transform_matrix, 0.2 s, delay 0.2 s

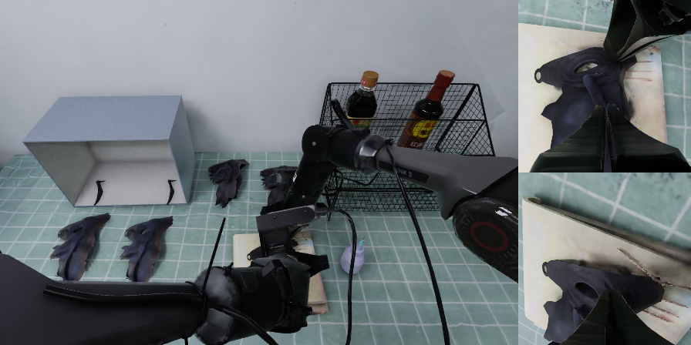R 326 -23 58, -23 26 -94, 32 -89 -33, 0. L 254 -12 84, 53 -10 -84, 9 -98 17, 0. Camera 26 38 561, 69 -2 -72, -2 -100 1
right matrix: 0.920 0.316 -0.232 0.326 0.371 -0.891 0.260 -0.023 -0.125 -0.325 -0.937 0.058; gripper: 0.000
left matrix: 0.843 0.091 0.531 0.254 0.168 -0.981 -0.099 -0.012 0.512 0.173 -0.842 0.084; gripper: 0.000

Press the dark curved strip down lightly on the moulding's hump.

right matrix: 0.929 0.316 -0.191 0.334 0.360 -0.891 0.277 -0.026 -0.082 -0.326 -0.942 0.080
left matrix: 0.837 0.100 0.537 0.256 0.184 -0.977 -0.105 -0.014 0.515 0.187 -0.837 0.093
